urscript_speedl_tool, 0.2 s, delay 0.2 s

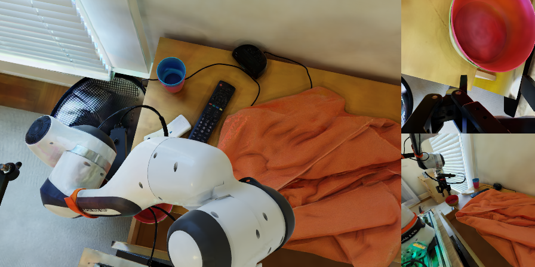R -203 1271 129, 36 88 -30, 7 -34 -94, 64. Camera 1338, 0 97 23, 100 0 0

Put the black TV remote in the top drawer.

speedl(in_tool([0.086, -0.055, -0.015, 0.11, -0.10, -0.25]), a=5)
rq_move(51)
